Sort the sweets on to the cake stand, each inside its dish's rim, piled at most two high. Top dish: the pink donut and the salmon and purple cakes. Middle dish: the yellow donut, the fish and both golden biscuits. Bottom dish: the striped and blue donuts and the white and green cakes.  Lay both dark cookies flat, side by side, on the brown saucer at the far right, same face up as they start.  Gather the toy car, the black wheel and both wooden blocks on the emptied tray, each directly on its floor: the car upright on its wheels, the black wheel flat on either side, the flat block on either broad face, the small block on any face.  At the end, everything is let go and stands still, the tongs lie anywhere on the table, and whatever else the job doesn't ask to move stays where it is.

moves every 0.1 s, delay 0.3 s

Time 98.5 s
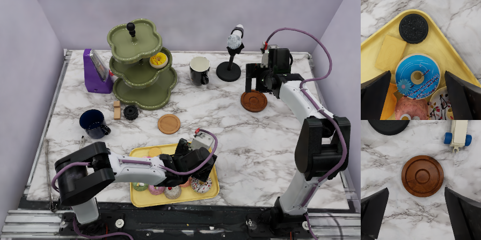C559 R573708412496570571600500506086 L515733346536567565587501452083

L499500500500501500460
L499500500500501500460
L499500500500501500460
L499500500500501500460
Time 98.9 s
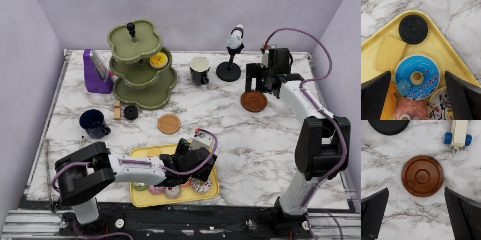C559 R573708412496570571600500506086 L516733346536567565587500452078

L500500500500500500460
L499500500500500500460
hold
hold
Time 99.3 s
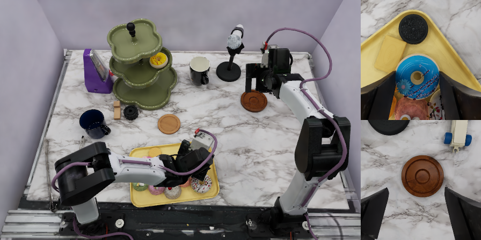C559 R573708412496570571600500506086 L515733346536567565587500451063

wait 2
L499492500
L499485500
L499473500
L500460500
L500451503
L500448506
L488455513
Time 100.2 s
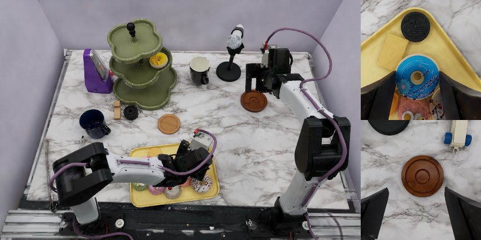C559 R573708412496570571600500506086 L514732346535568565587502451063

L477464518
L477475517
L475479519
L475483519499503500490
